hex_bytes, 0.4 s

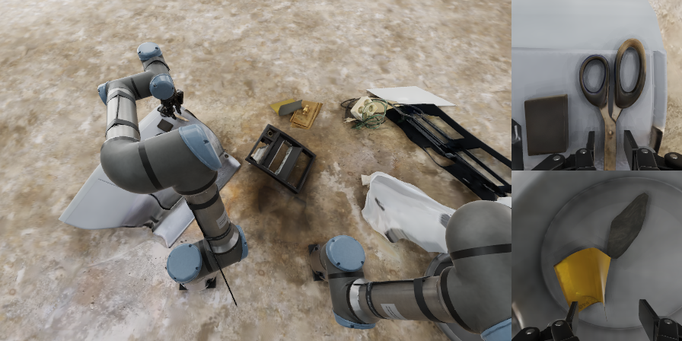R 788 940 30, -28 96 1, -4 0 -100, 65. L -357 831 729, 0 100 0, 52 0 85, 33. Camera 1047, 0 88 47, 100 0 0

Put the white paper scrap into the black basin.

8008008008008008004438017FA6CB800800800446
